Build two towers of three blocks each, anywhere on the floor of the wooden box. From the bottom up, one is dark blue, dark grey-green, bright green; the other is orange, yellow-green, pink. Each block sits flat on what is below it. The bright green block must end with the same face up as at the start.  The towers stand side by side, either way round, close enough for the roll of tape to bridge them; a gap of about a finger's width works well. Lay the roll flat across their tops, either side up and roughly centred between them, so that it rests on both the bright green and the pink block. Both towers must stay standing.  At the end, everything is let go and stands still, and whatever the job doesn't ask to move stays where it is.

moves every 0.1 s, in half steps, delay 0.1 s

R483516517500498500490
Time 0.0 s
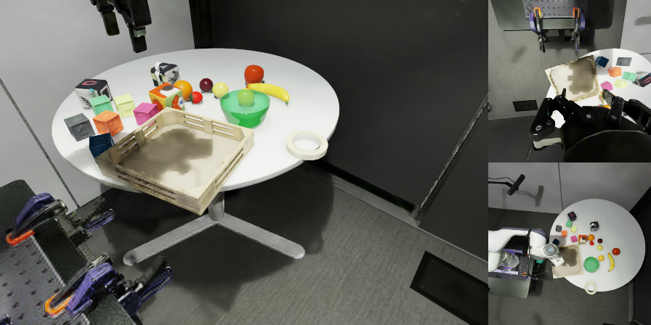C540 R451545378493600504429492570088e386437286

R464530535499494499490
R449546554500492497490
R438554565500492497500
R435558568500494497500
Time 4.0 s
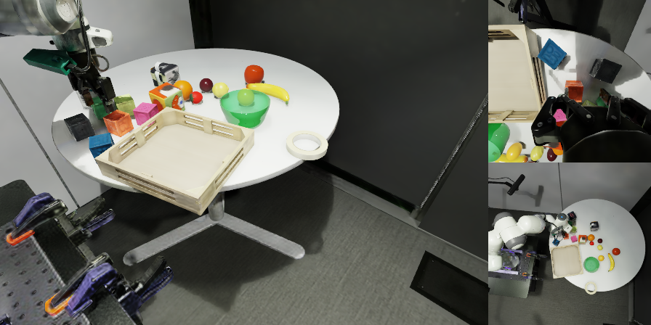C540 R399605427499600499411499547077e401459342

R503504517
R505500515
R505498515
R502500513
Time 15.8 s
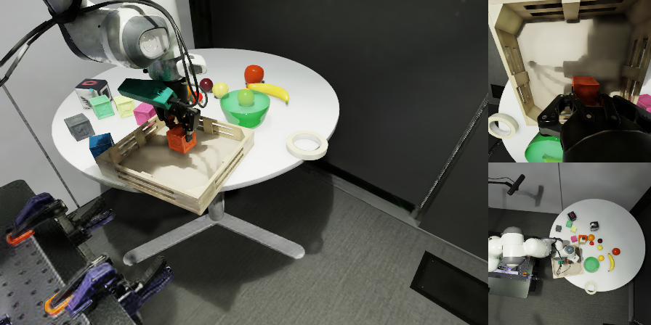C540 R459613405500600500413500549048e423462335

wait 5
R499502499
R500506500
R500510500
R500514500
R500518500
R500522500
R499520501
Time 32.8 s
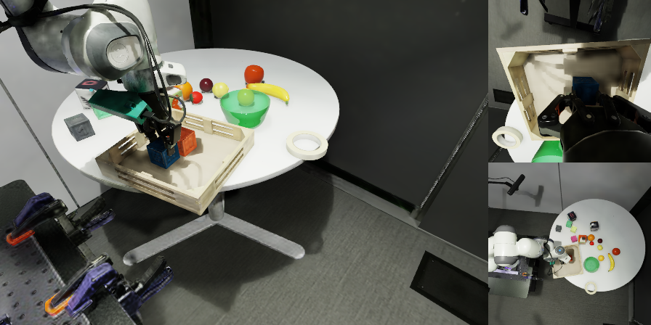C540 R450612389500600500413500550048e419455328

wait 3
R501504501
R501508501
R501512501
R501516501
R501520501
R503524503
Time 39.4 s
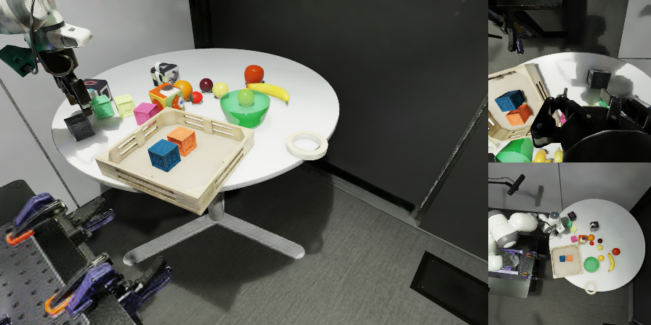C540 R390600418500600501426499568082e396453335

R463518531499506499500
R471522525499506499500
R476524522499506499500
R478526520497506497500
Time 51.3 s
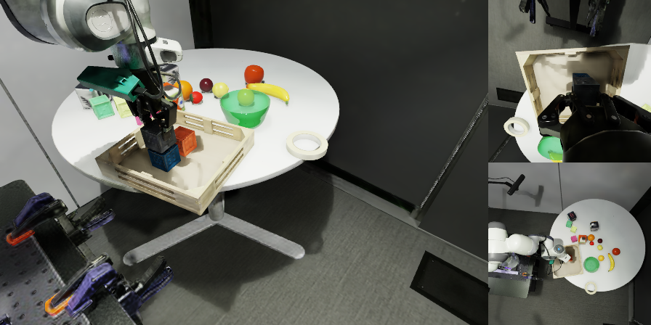C540 R450599389500600500413500550048e411448321

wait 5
R500504500
R500508500
R500512500
R500516500
R501520501
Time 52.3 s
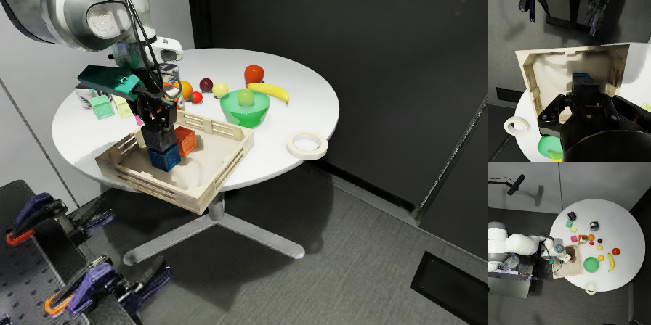C540 R450599389500600500413500550048e411448321

R501522501
R503518503
R504514504
R504510504
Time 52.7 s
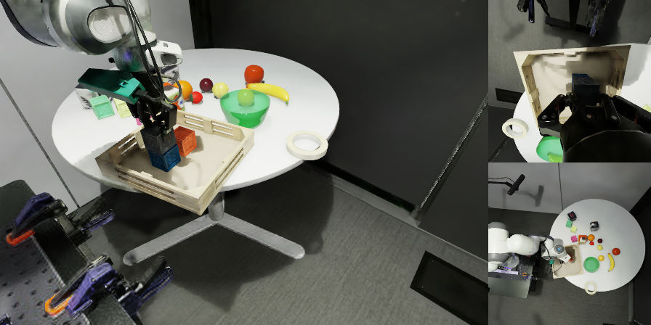C540 R450601389500600500413500550048e412449322

R504508504
R504508504
R503508503
R504506501
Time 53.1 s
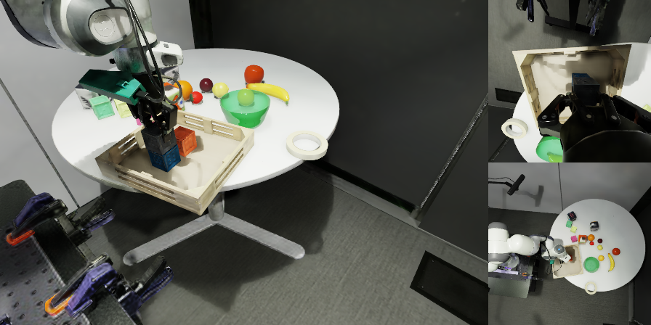C540 R450602389500600500413500550048e412449323

R503504500
hold
hold
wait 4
R500500500499500499533
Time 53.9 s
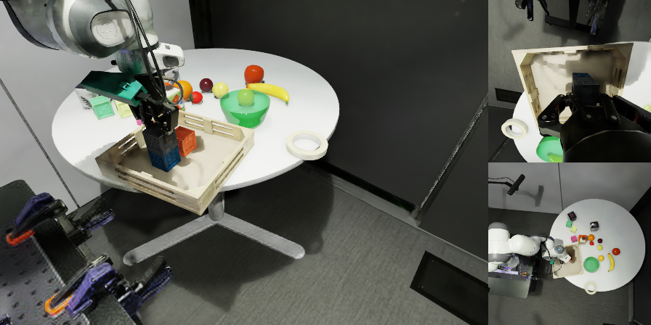C540 R450602389500600500413500550048e413450323

R500500500499500499533
R500500500500500500533
R500500500500500500527
R500500500500500500514
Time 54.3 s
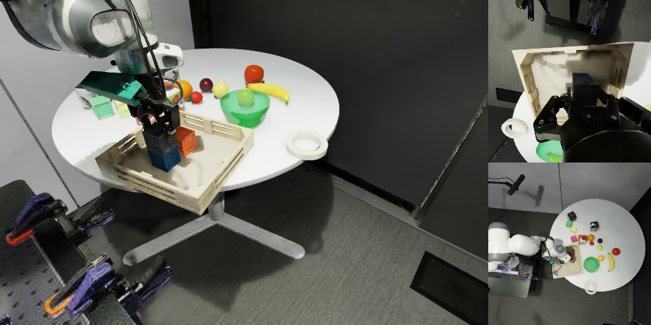C540 R450602389500600500413500550074e413450323

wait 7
R497470497
R494442497
R479408519499508501500
R461378538499516501500
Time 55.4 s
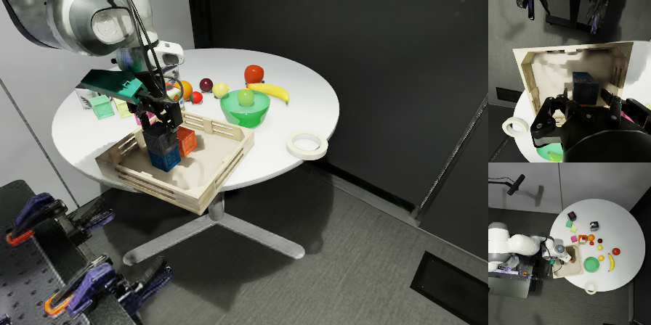C540 R451600390501600500413501550082e412449322

R445392558500520503500
R432420568501520501500
R427454571502520504500
R443480551500516506500
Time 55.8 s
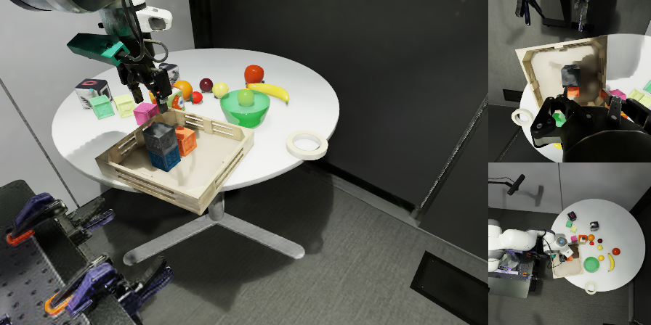C540 R445587400502600500418502557082e406445318

R449498551499516504500
R450512558497516506500
R444520571497518506500
R452520559497512506500
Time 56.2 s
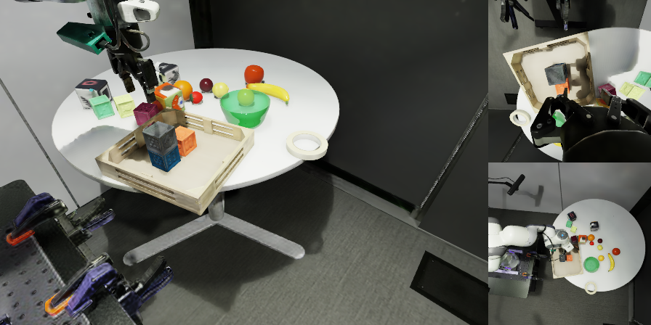C540 R438585408502600501423501564082e404446321

R453524563499512504500
R453524563497514503500
R449526570497516503500
R459520558497512503500
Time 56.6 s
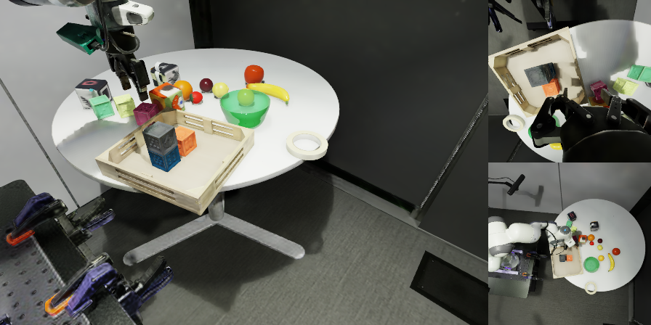C540 R431589417501600501429500570082e405450328

R456520560497512503500
R456522563496514502500
R451524572496516502500
R460518559497512500500
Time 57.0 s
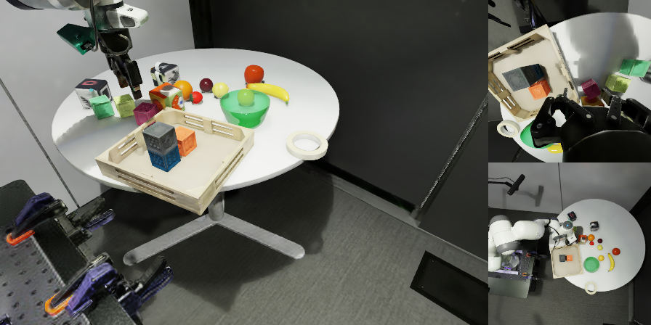C540 R424592427500600501434499575082e405454334

R459522560497512500500
R459522563497514500500
R455524570497516500500
R465518557497512500500
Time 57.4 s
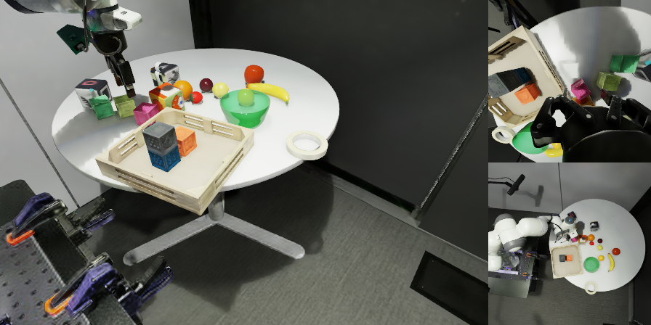C540 R417595436500600502440499580082e404459341

R463522562496512502500
R463522562496512502500
R463522562497512500500
R465520557497512500500
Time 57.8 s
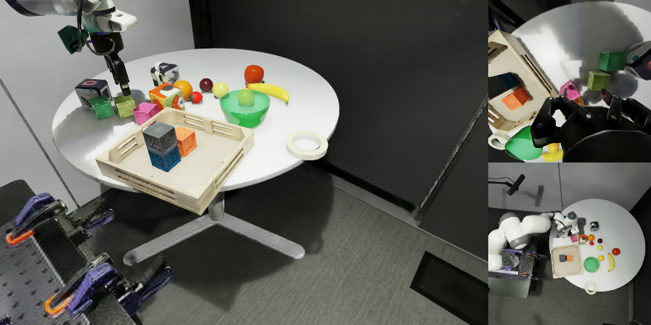C540 R411599445500600501446499584082e402465347

R475514540497508500500
R481516532497506500500
R486516526
R488514522
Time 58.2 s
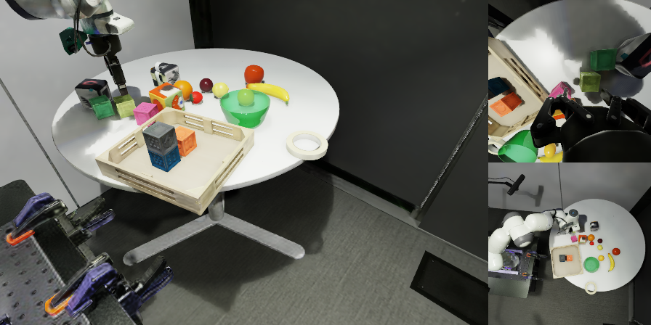C540 R407602451500600501450499586082e400470352

R488514519497502500500
R488512516
R488510516497502500500
R489510514
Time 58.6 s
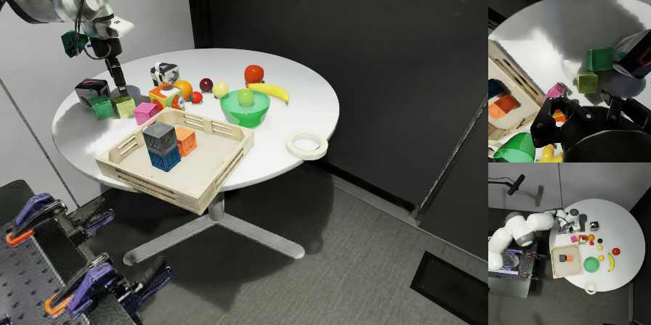C540 R405604454500600501451499587082e400473354

R489510514497502500500
R490506510
R493502507
R496498504
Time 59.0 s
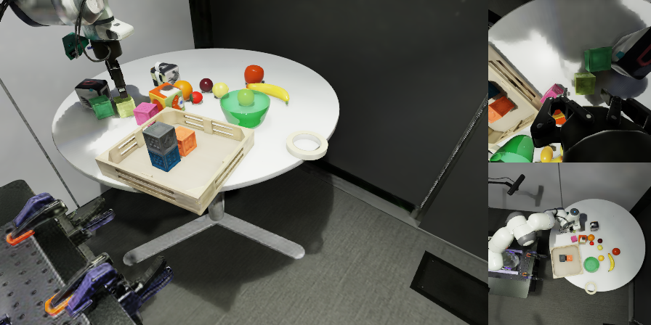C540 R404606455500600501452499588082e399475356

R496496502
R496496502
R496496502
R496496502
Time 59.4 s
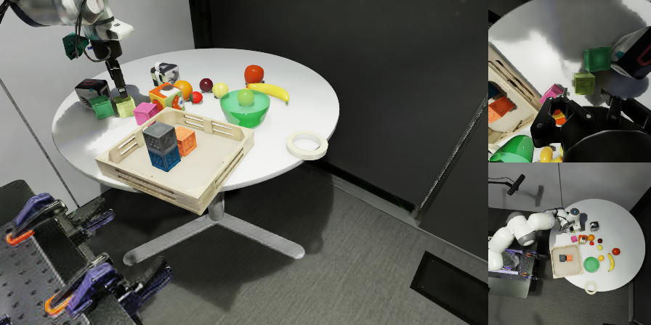C540 R404606456500600501452499588082e399475356

hold
hold
hold
hold
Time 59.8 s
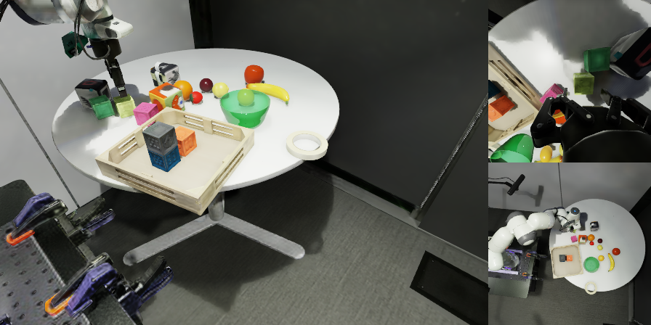C540 R404606456501600500451500587082e399475356

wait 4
R493516507499494501500
R489528512499490501500
R489530514499488501500
R492536512501488501500
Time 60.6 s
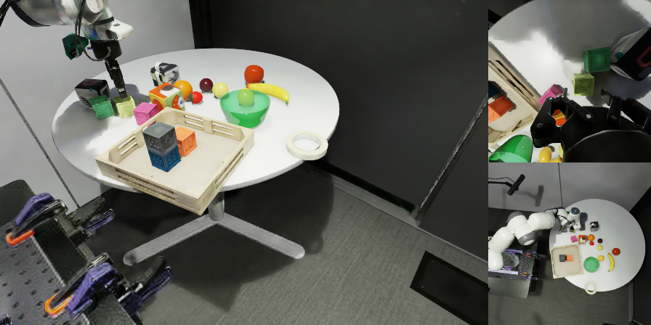C540 R403608456501600500451501587082e399477357

R497534509501490501500
R500530506501492501500
R502524507503492500500
R502520507503492500500
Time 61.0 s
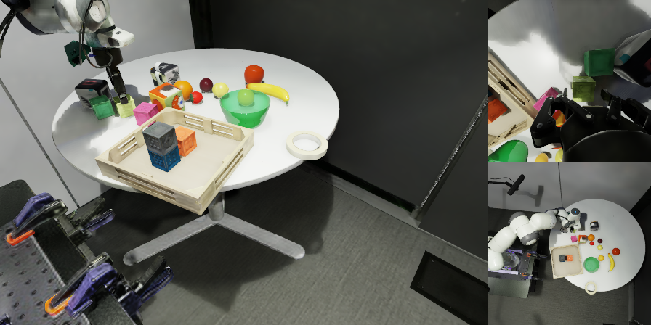C540 R402613456500600498450501586082e398480359

R503520506503492500500
R503520503503492500500
R503520503503492500500
R503514503503492500500
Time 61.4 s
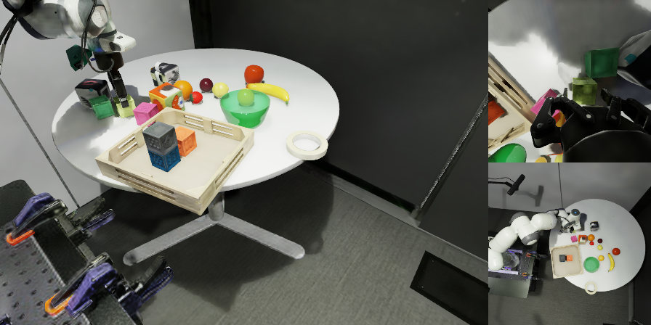C540 R402616456500600498450502586082e399482360

R503510506504494498500
R504504507504494498500
R504502507504494498500
R503500506504494498500
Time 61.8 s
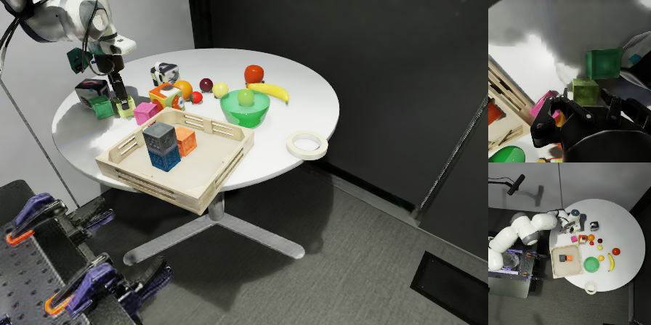C540 R402617456500600498449501586082e399483360

R503500506504494498500
R503500503503494500500
R503502500
R503502497
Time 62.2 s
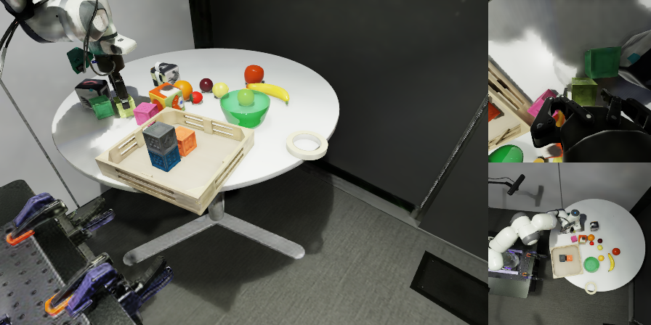C540 R402617457500600500448500585082e399483360

R503502497
R503500497
R501500496
R501498496
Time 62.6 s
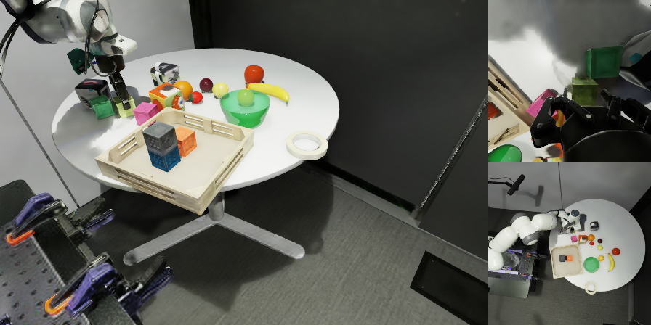C540 R402617457500600500447500585082e399483360

R501498496
R501498496
R501498496
R501498496500500500460
R500498497500500500460
R497498497500500500460
R497498497500500500460
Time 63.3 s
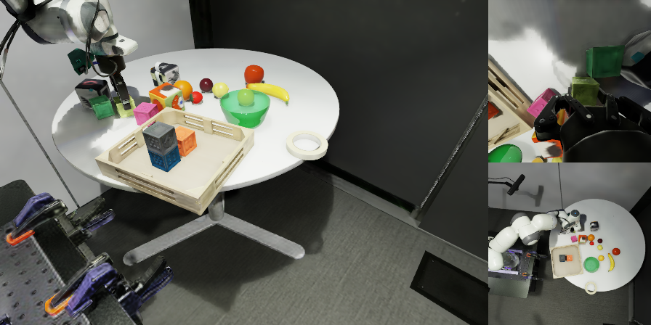C540 R403617457500600500447500585057e399483360

R497498497500500500460
R497498497500500500460
R497498497500500500460
R497498497
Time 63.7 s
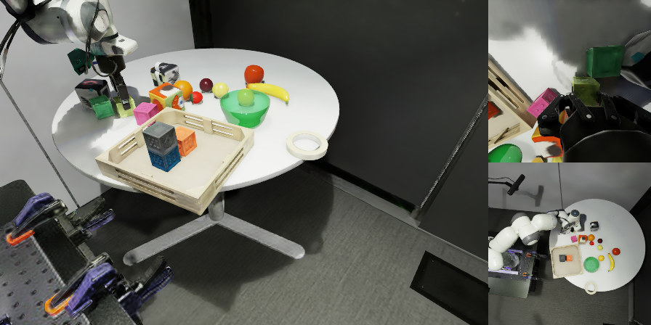C540 R403617457500600500447500585048e399483360

R497498497
R497498497
R497498497
R497468494
R500438492
R510394487500494500490
R521358478497486500490
